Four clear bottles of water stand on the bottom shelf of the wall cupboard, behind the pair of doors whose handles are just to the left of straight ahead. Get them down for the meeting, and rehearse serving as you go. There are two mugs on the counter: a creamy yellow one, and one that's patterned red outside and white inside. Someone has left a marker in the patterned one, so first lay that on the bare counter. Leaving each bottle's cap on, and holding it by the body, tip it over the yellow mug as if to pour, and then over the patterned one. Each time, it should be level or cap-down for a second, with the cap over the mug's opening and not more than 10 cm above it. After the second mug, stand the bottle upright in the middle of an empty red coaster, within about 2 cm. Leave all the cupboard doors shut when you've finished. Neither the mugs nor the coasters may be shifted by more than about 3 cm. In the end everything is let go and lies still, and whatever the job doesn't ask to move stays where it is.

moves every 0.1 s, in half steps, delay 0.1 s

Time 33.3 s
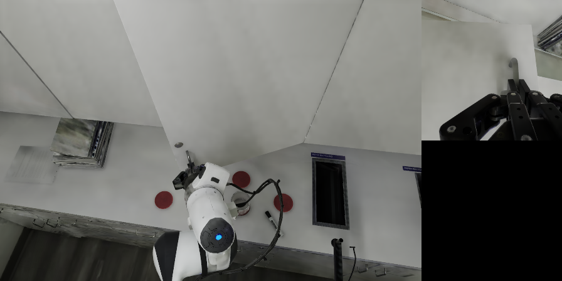C561 R471702341474563573406501466009e503707184

R550494402504488504492
R556494401504488504492
R560494403504488504492
R566494399504486504492
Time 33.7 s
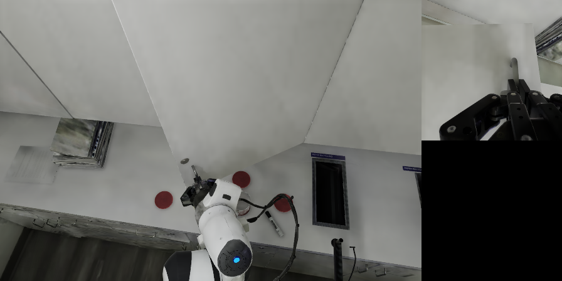C561 R476702329471564571407500462009e506711174

R558494415506488502492
R564494415506488502492
R568494417506488504492
R576494413506488504492
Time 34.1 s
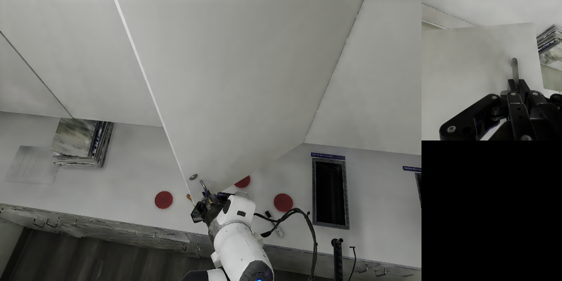C561 R483702319468564570409500458009e510716166

R565494427506488504492
R571494429508490502492
R575494431508490502492
R583494428508488502492
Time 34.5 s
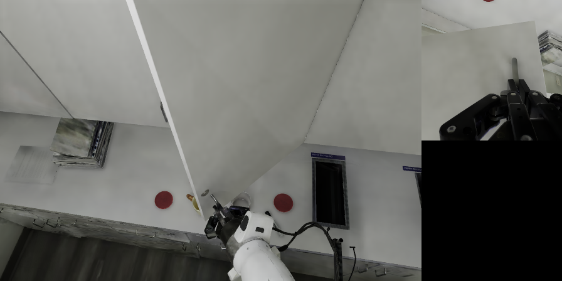C561 R491702309464564568411499454009e513721160

R571494441506490502492
R577494440506490502492
R582494442506492500492
R589494440506490498492
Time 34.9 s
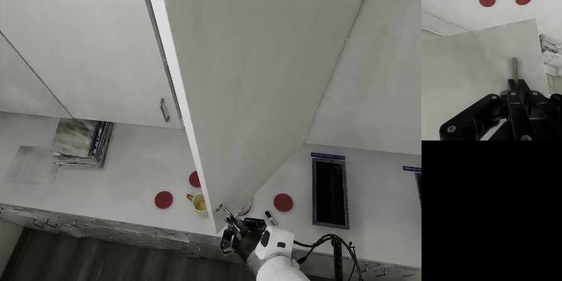C561 R500702300461563567413498451009e515726156

R578494450506492498492
R582494454506492498492
R586494456506492498492
R594494454506490498492
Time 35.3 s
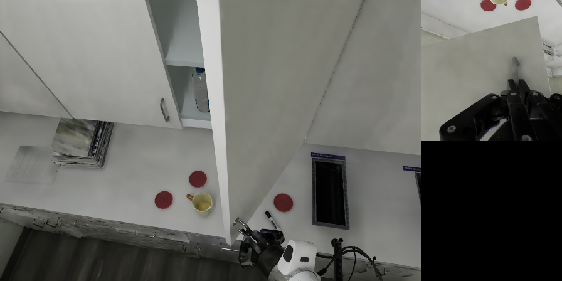C561 R511702293458563566414498448009e518730153

R580494462504492498492
R585494466504490498492
R587494468504490498492
R591494470504490498492
